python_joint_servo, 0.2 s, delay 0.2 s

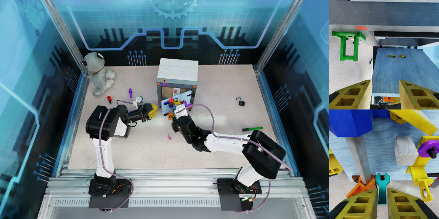R joints 53 91 43 19 29 13, 319 -13 133, 84 32 -44, 37 -93 3, 8. L joints -10 121 38 84 60 -92, 369 92 110, 34 -94 -1, 2 0 100, 30. Camera -151 34 984, 51 1 -86, 0 -100 -1
right.servo_j([0.918, 1.587, 0.744, 0.330, 0.504, 0.221])
right.gripper.move(0.008)
left.servo_j([-0.170, 2.111, 0.656, 1.472, 1.055, -1.611])
left.gripper.move(0.030)

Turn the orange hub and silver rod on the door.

right.servo_j([0.985, 1.788, 1.013, 0.139, 0.766, 0.430])
right.gripper.move(0.000)
left.servo_j([-0.142, 2.094, 0.629, 1.502, 1.090, -1.609])
